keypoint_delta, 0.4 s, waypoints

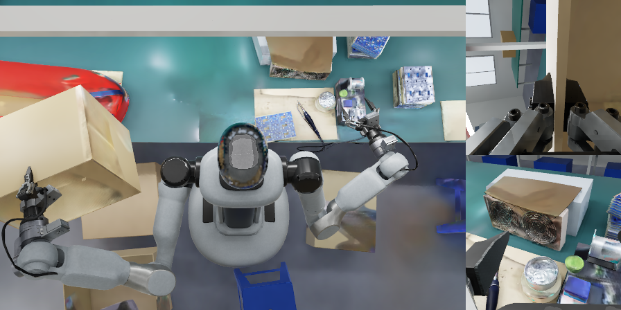R 474 1376 416, -37 26 89, 92 0 39, 98. L -620 1085 117, -34 35 87, 18 94 -30, 5. Camera 1600, 0 99 15, 100 0 0

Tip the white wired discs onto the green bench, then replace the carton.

L505495511506481511508489506
